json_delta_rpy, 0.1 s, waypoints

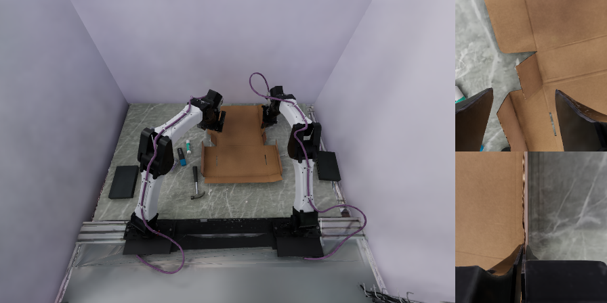R 532 -220 45, 35 22 -91, 1 -97 -23, 2. L 460 57 108, 48 -12 -87, -25 -97 0, 70. Camera -124 5 855, 52 -3 -86, -2 -100 2

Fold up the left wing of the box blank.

{"right": {"position": {"x": 0.3, "y": -0.7, "z": 1.6}, "rotation": {"roll": -0.2, "pitch": -0.2, "yaw": -0.9}, "grip": 0.00}, "left": {"position": {"x": -0.2, "y": -0.7, "z": -2.8}, "rotation": {"roll": -0.6, "pitch": -0.1, "yaw": 0.0}}}
